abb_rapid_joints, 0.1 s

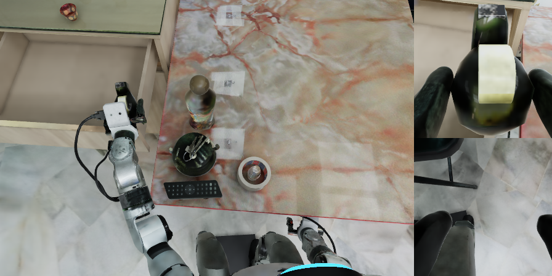R joints -11 -2 -15 75 3 -6 -1, 168 -212 115, 44 -14 -89, -22 -97 5, 78. L joints -47 37 11 34 -18 31 -11, 474 324 482, 95 11 -28, 11 -99 0, 65. Camera 102 111 1132, 37 0 -93, -5 -100 -2
T_ROB_R: MoveAbsJ [-11.1,-1.5,-14.8,75.3,2.5,-6.2,-0.8], vmax, fine, tool0;
T_ROB_R: g_MoveTo 78.0;
T_ROB_L: MoveAbsJ [-46.6,37.3,10.8,34.3,-18.0,30.9,-11.1], vmax, fine, tool0;
T_ROB_L: g_MoveTo 64.9;

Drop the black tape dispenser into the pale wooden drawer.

T_ROB_L: MoveAbsJ [-56.4,35.8,12.9,57.9,-13.1,13.1,-3.1], vmax, fine, tool0;
T_ROB_L: g_MoveTo 23.8;
